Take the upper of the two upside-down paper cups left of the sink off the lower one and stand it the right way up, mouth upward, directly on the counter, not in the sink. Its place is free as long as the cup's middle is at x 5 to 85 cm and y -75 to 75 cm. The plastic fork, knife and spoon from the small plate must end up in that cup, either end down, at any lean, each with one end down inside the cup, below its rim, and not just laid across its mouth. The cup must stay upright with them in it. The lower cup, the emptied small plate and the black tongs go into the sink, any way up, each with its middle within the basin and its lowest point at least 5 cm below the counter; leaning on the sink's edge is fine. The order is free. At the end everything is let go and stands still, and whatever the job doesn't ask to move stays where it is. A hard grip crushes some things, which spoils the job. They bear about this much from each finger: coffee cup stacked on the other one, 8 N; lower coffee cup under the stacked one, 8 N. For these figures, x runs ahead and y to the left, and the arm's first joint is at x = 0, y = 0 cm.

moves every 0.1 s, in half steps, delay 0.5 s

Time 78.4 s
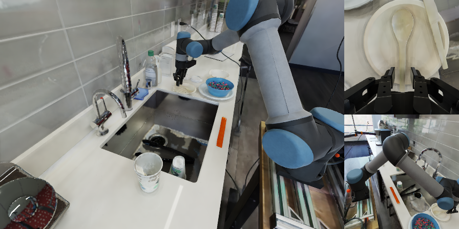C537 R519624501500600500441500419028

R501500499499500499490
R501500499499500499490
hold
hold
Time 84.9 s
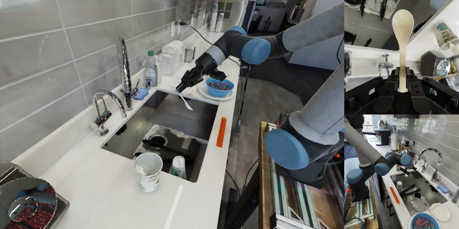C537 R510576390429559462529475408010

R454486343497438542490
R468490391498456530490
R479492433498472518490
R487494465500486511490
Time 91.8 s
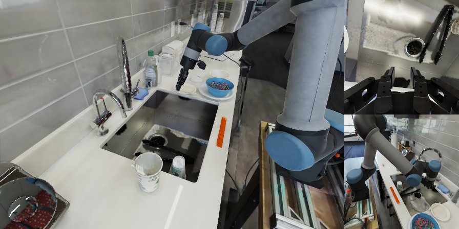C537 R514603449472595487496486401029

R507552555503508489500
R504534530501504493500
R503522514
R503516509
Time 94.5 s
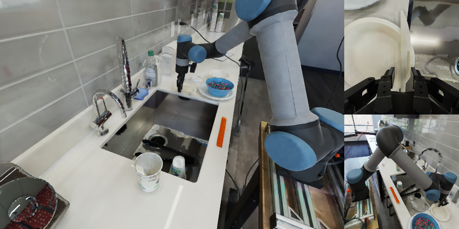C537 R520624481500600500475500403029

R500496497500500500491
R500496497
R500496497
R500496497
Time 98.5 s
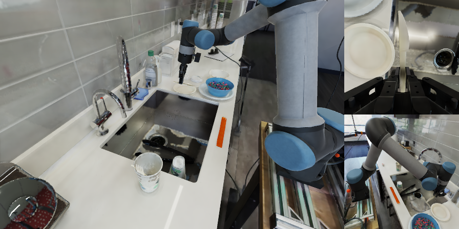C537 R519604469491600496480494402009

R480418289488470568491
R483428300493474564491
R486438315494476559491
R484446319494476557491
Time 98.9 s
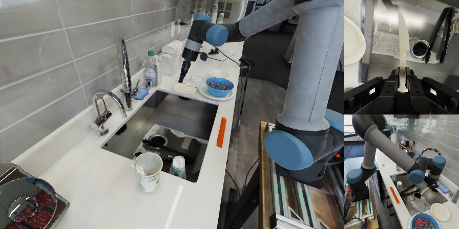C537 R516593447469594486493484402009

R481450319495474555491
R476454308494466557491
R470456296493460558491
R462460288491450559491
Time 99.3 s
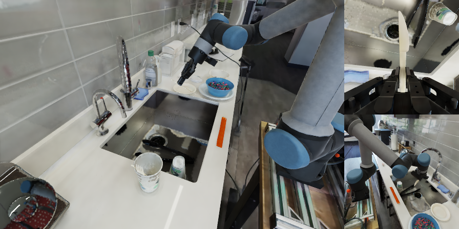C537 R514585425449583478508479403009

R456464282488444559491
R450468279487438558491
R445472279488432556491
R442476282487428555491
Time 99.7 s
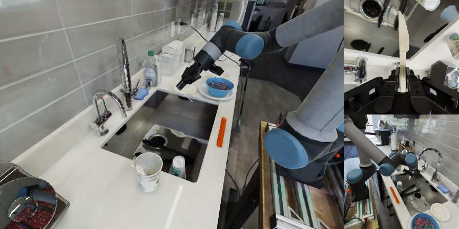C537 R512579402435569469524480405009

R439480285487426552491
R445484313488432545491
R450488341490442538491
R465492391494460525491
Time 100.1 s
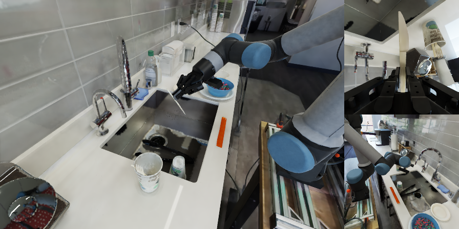C537 R506575376429550450549485414009

R476494433497474517491
R485496465499486510491
R492496483500494506491
R494496494
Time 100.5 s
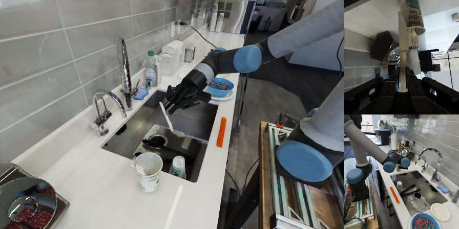C537 R500573351439533428575494434009

R496496499
R497496500
R497496503
hold
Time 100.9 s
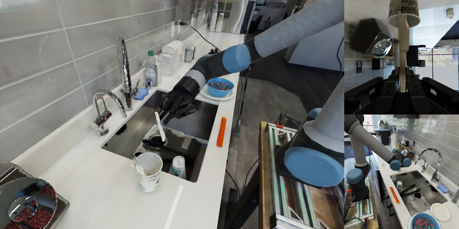C537 R497573340447527419583499445009

hold
hold
hold
hold
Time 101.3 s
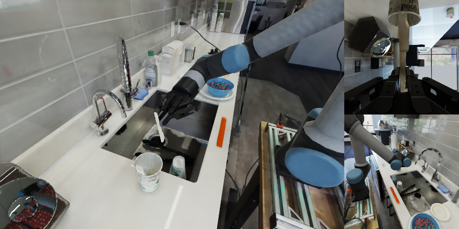C537 R496572339447526419584500445009

R487500479
R472500457
R455510429
R443520408
R451554416
R464584432
R479602453
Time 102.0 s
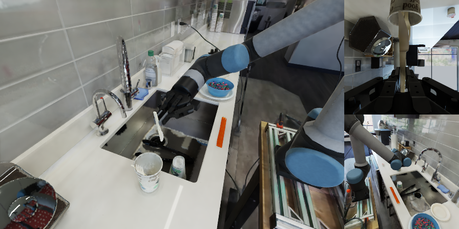C537 R495572339447526419584501445009

R490612470
R497602483
R501588487
R503576492
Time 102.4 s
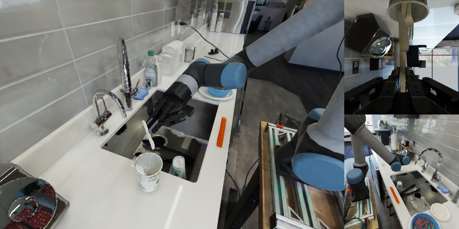C537 R488576330447526420584501445009

R504566493
R503548494
R504532496
R504520496499498499519
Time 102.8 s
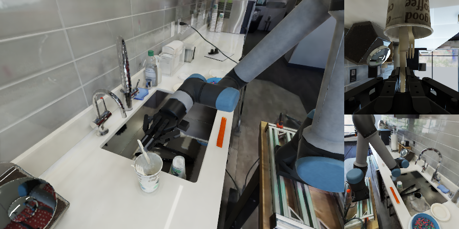C537 R486587327447526419584501445009

R504512496499498499519
R504508496499498499519
R501504496499500499519
R501502496499500499510
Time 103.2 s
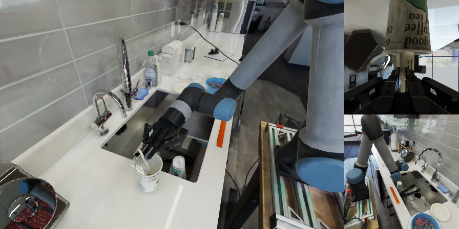C537 R486594327447526419584501445009

hold
hold
hold
hold
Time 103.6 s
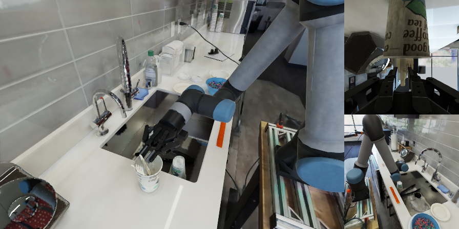C537 R487596327447526419584500446023

hold
hold
hold
hold
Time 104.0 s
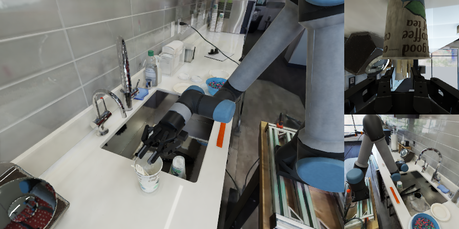C537 R487596326447526419584500446028

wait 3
R514488526
R529478550501502499500
R539474588507510487492
R546474618514518475492
R540486640523530458492
R534500654530540442490
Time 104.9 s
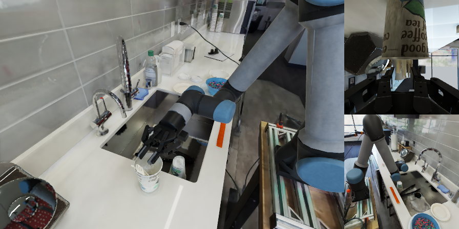C537 R487596326447526419584499446028

R531514677540554427500
R528524697547566417500
R528530714554574413500
R527532726561580411500
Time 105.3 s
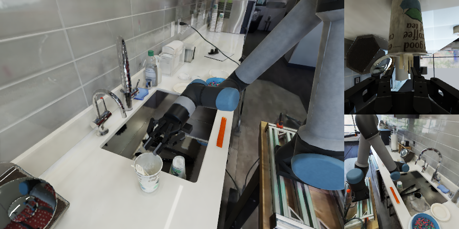C537 R491594337446532422581496442021

R528534734564582414500
R530532735567582417500
R530532735571582424500
R531532734574582427500
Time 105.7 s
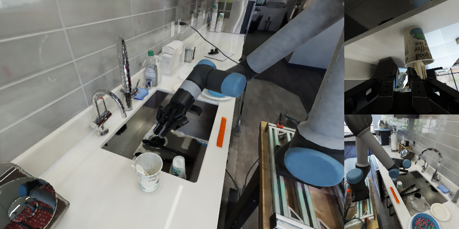C537 R495596354446557438567485427018

R532536732577580433500
R533536729581578437500
R534540728585576441500
R534540725587574445500
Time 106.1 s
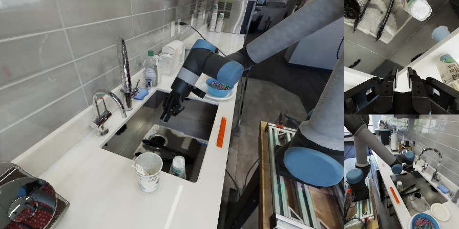C537 R498601381459587473534487407018

R534542722592570451500
R534544722595568454500
R531544705594560461500
R530542690589552465500
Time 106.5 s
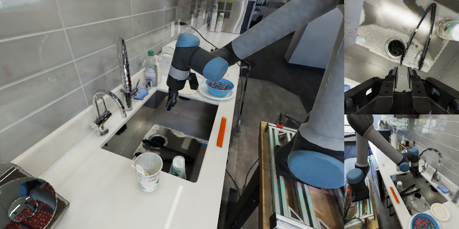C537 R503606409485598512501513401018

R531548677585544469500
R534556669581538471500
R537566652569528476500
R540572637558522479500
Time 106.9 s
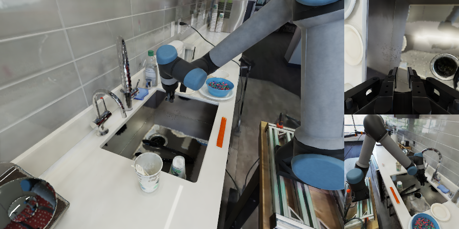C537 R507612436515587548480550416018

R532558598540514486500
R524542564524508490500
R515524535514504494500
R510512518507502496500
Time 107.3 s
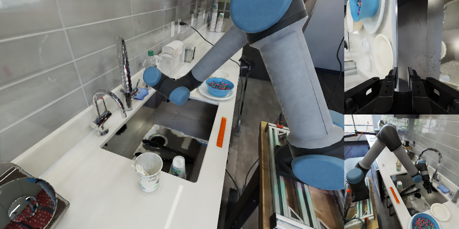C537 R511618458537561570475579444018

R504506510
R503504506
R501502504
hold
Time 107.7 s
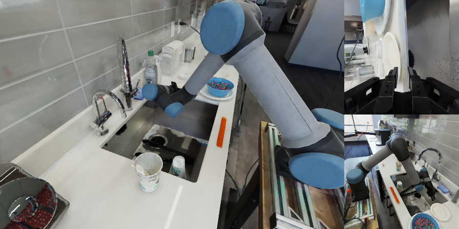C537 R515625471546544577478590462018

hold
hold
hold
hold
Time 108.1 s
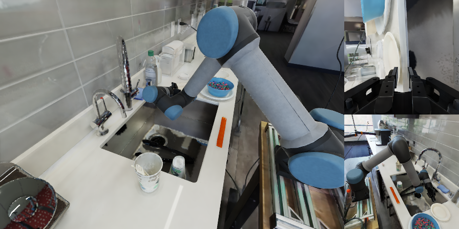C537 R515626472547542578479591464018

R508500514
R518500530
R525500540
R529500547
R522500537
R517500526
R508502514499500501482
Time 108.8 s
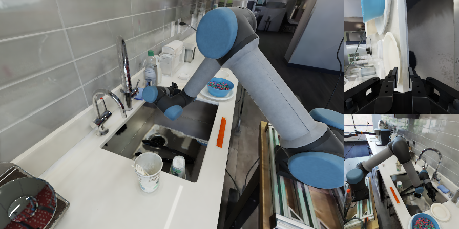C537 R516626473547542578479591464018

R504502507499500501482
R501502504500500500482
hold
R500500500500500500494
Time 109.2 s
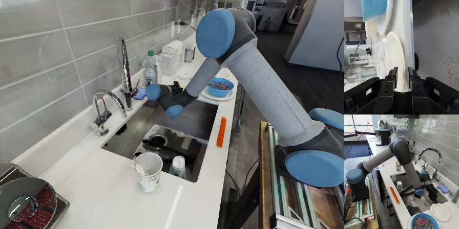C537 R519626478547542578479591464018

R500500500500500500495
R500500500500500500495
hold
hold
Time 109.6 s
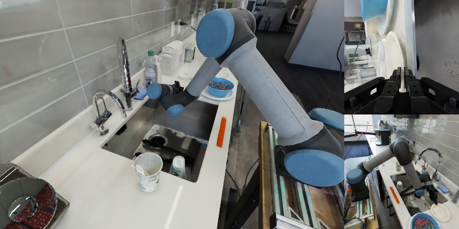C537 R520626479547542578478591463005

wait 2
R496484493
R493468487
R492454483
R489444480
R490452484
R493464487
R494476491
R497484494
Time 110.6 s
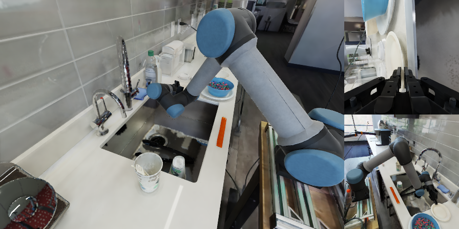C537 R519625479547542577479591463005

R497488497
R497490497
R497492497
R499494499
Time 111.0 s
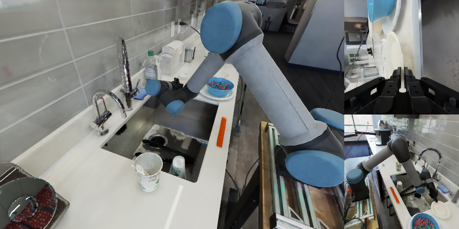C537 R518620477547543577479591463005

hold
hold
hold
hold
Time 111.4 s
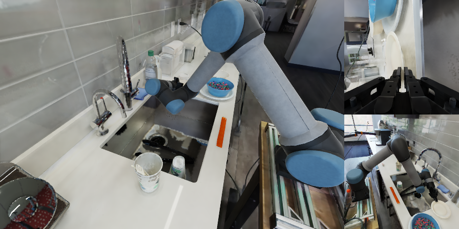C537 R518619477547542577479591463005

hold
R495498472499502501495
R489494443499506501495
R485490397496510504495
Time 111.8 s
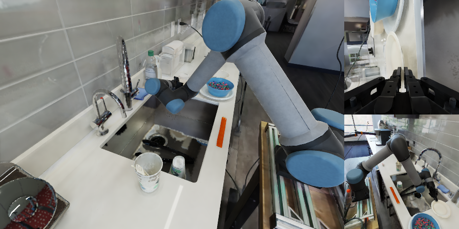C537 R518619477547542578478591464005

R485486357496514504495
R494486329494516506495
R504488313494518506495
R515492325494518506495
R524496339494518506495
R533518346493520507495
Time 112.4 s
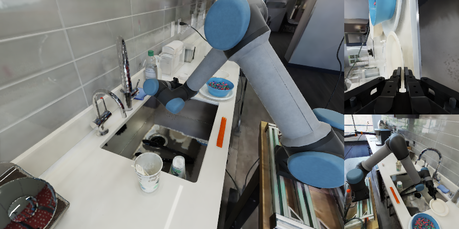C537 R517618471548543576477590463005

R541540348491524508495
R542588377489528508495
R540628407487530510495
R534662449487532510495
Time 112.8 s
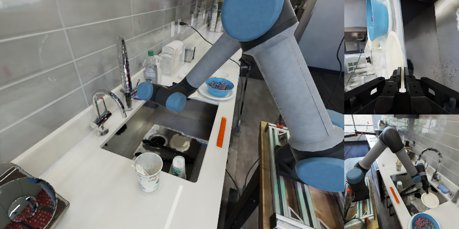C537 R516617450552546572472589463005

R528688480489530508495
R523690503489528508495
R518686516490526507495
R514656517491520506495
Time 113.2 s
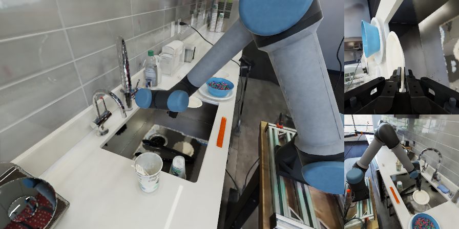C537 R520621433557551565466586463005

R511628514496514504495
R508602509497510503495
R506584506
R503560503
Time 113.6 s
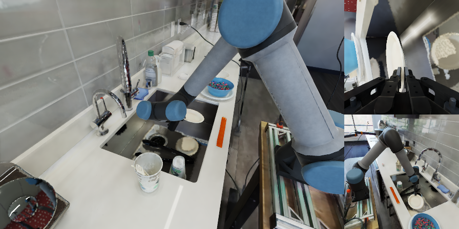C537 R524641429562556555458583463005

R501542501
R501526501499502499521
R501516501499500499521
R503512500499500499521
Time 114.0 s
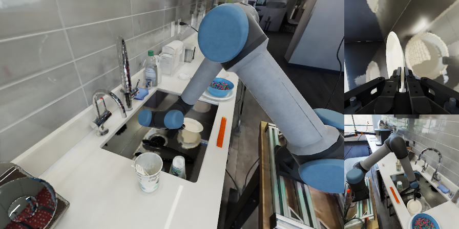C537 R525658431564559549453581465005

R503508500500500500521
R503504500500500500510
hold
hold
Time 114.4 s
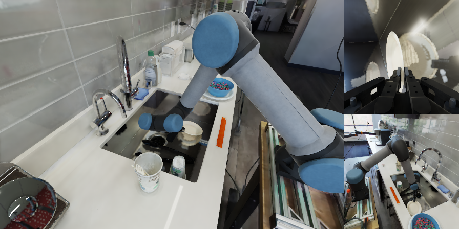C537 R525662431565559549453581465005

hold
hold
hold
hold
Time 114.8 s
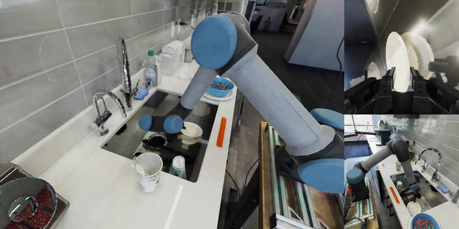C537 R525663431565559549453581465026

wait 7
R483484489
R468470476
R459440470494498506500
R455416469490498513500
R463374474479494524500
R473342481470492535500
R485318487462490544540
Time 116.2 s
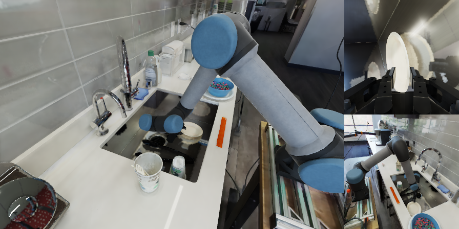C537 R525663430565559549453581465026

R492302491457490548540
R494296494456488549540
R496294496454488551540
R496320496462490544540
